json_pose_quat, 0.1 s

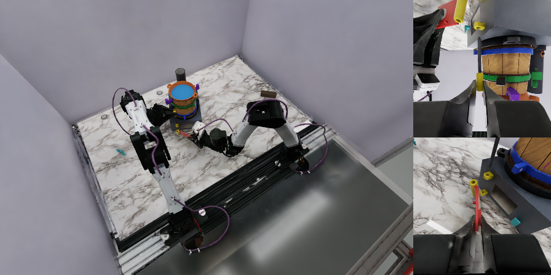R 343 75 45, 87 47 -13, 49 -85 19, 8. L 423 115 167, -2 -70 -71, 100 -3 0, 12. Camera -183 311 940, 45 -29 -85, -54 -84 0
{"right": {"position": [0.343, 0.075, 0.045], "rotation": [0.099, -0.708, -0.254, -0.651], "gripper": 0.008}, "left": {"position": [0.423, 0.115, 0.167], "rotation": [0.263, 0.665, 0.644, -0.273], "gripper": 0.012}}

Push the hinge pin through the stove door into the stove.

{"right": {"position": [0.350, 0.072, 0.048], "rotation": [0.099, -0.708, -0.251, -0.652], "gripper": 0.000}, "left": {"position": [0.422, 0.118, 0.159], "rotation": [0.265, 0.665, 0.640, -0.281], "gripper": 0.000}}
